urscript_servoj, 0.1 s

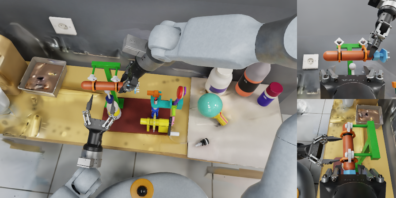R joints -115 -69 64 95 102 -20 -27, 523 -5 266, 15 47 -87, 95 -30 0, 43. L joints 59 -50 22 -100 -17 -35 -31, 511 70 230, 86 -37 35, -38 -92 -4, 77. Camera 84 -4 991, 45 -10 -89, -23 -97 0
servoj([-2.0107, -1.1960, 1.1142, 1.6553, 1.7821, -0.3422, -0.4758]) # right
rq_move(147) # right
servoj([1.0234, -0.8673, 0.3920, -1.7476, -0.3015, -0.6143, -0.5335]) # left
rq_move(63) # left

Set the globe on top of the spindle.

servoj([-2.0013, -1.1931, 1.1122, 1.6591, 1.7805, -0.3461, -0.4832]) # right
rq_move(146) # right
rq_move(62) # left
